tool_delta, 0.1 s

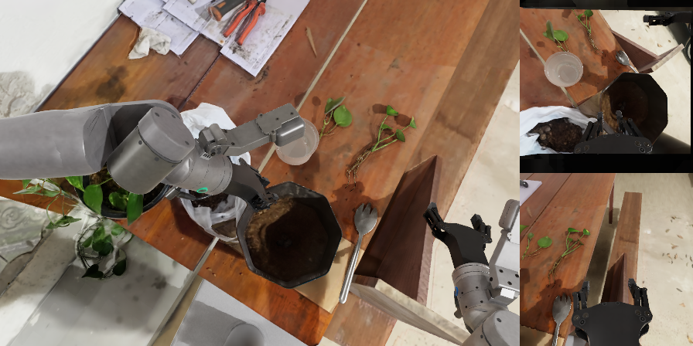R 356 627 110, 23 60 77, 96 -1 -28, 72. L 11 558 139, 51 86 4, 45 -22 -87, 26. Camera 751, 0 96 29, 100 0 0

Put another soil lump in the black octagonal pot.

L487444491513507483501
